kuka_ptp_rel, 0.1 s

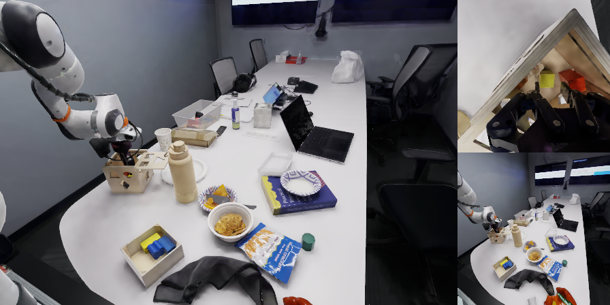R joints 31 48 0 -100 2 151 53, 563 343 77, 2 4 -100, 41 91 5, 43. Camera 27 -415 645, 76 38 -53, 42 -91 -5

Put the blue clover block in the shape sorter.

PTP_REL {A1 0.09, A2 -0.03, A3 -0.05, A4 -0.02, A5 -0.03, A6 0.00, A7 0.08}
GRIP(44.2)
